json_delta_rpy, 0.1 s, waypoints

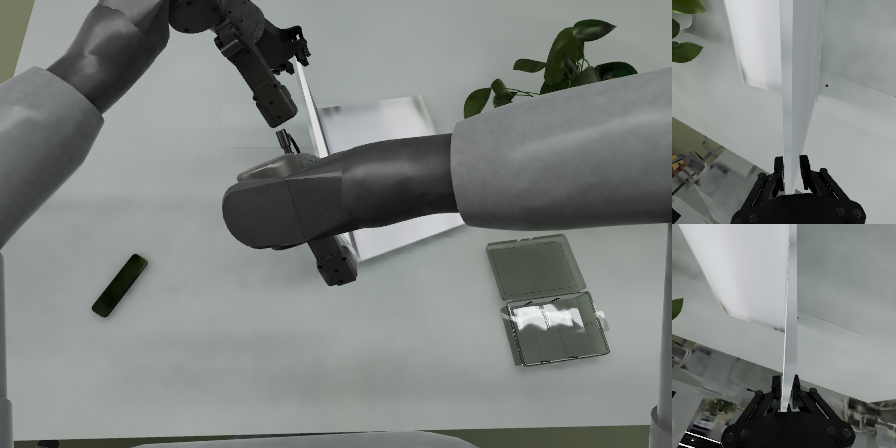R 465 12 269, 58 -11 -81, -25 92 -31, 11. L 643 55 275, 32 -41 -86, -23 84 -48, 18. Camera 147 3 858, 36 -2 -93, 0 -100 2

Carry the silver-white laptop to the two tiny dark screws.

{"right": {"position": {"x": 18.7, "y": -4.7, "z": -1.2}, "rotation": {"roll": 0.0, "pitch": 0.0, "yaw": 9.4}, "grip": 0.01}, "left": {"position": {"x": 6.6, "y": 25.2, "z": -0.4}, "rotation": {"roll": -0.1, "pitch": 0.0, "yaw": 9.6}, "grip": 0.01}}
